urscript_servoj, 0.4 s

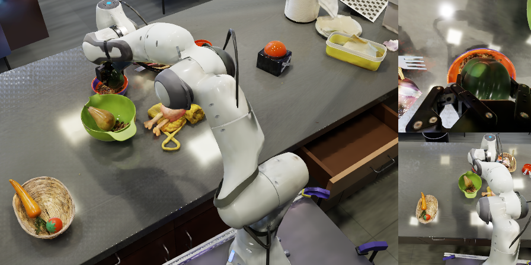R joints 5 45 1 -70 1 124 -16, 790 80 78, 16 3 -99, -33 94 -2, 73. Camera -443 454 1118, 58 -35 -73, -52 -85 0
servoj([0.0831, 0.7817, 0.0189, -1.2267, 0.0108, 2.1689, -0.2718])
rq_move(44)

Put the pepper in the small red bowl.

servoj([0.0964, 0.8169, 0.0079, -1.2194, -0.0024, 2.2289, -0.2518])
rq_move(159)
